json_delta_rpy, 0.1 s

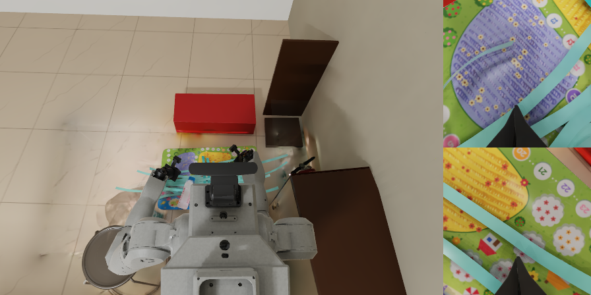R 552 -109 32, 29 28 -91, 70 -71 0, 0. L 491 265 26, 46 -31 -83, -56 -83 0, 0. Camera -106 16 1485, 46 -2 -89, -1 -100 1

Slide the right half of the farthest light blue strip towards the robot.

{"right": {"position": {"x": 1.3, "y": 0.0, "z": 1.7}, "rotation": {"roll": -0.2, "pitch": -0.1, "yaw": 0.0}}, "left": {"position": {"x": -0.5, "y": 0.0, "z": -0.4}}}
